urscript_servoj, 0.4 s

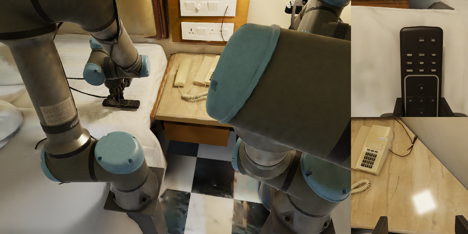R joints 68 -114 135 -134 -73 -22, 440 -197 505, 49 12 -87, 8 -99 -9, 76. L joints 97 -74 132 -149 -89 97, 402 443 258, -1 0 -100, -100 0 1, 42. Camera -328 2 1023, 65 17 -74, 17 -98 -8
servoj([1.1919, -1.9911, 2.3524, -2.3443, -1.2742, -0.3758]) # right
rq_move(35) # right
servoj([1.7001, -1.2910, 2.3105, -2.6012, -1.5498, 1.6955]) # left
rq_move(134) # left

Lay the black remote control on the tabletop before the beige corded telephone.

rq_move(34) # right
servoj([1.6998, -1.3654, 2.2898, -2.5083, -1.5498, 1.6952]) # left
rq_move(251) # left
